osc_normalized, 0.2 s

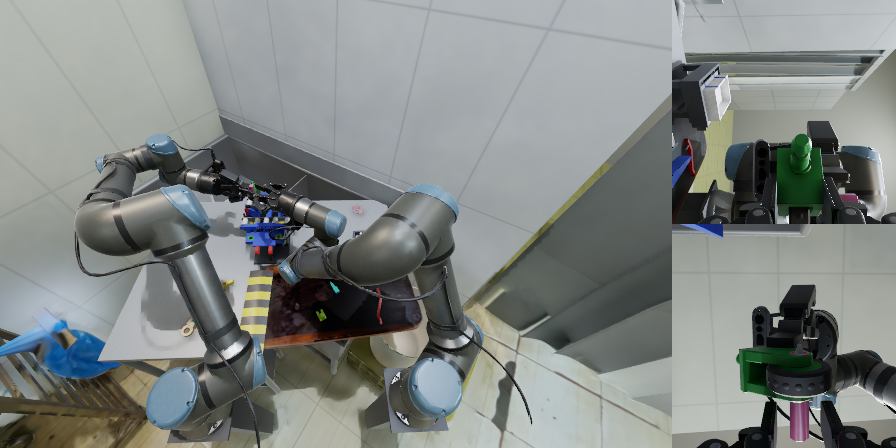R 554 180 344, 49 87 -2, -87 49 -1, 32. L 583 209 315, -25 -97 0, 1 0 100, 32. Camera -92 -51 951, 63 -4 -77, -4 -100 2

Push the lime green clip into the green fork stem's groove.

[-0.039, -0.070, 0.002, 0.000, 0.000, 0.000, 0.27, 0.000, 0.000, 0.000, 0.000, 0.000, 0.000, 1.00]
